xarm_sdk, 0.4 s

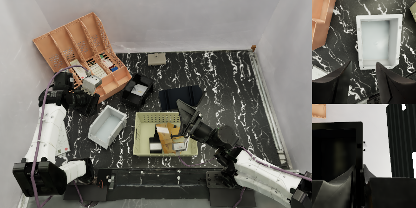R 194 -76 319, 46 85 27, -41 -6 91, 8. L 249 286 188, 48 -29 -83, -51 -86 0, 41. Camera -196 -34 984, 51 5 -86, 3 -100 -4
right.set_servo_cartesian([193.8, -76.4, 318.6, 73.8, 18.5, 146.5])
right.set_gripper_position(78)
left.set_servo_cartesian([249.3, 285.7, 188.0, -180.0, -34.2, -30.7])
left.set_gripper_position(383)

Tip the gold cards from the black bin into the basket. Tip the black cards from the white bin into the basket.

right.set_servo_cartesian([233.4, -117.6, 250.2, 99.0, -5.6, 134.4])
right.set_gripper_position(0)
left.set_gripper_position(379)
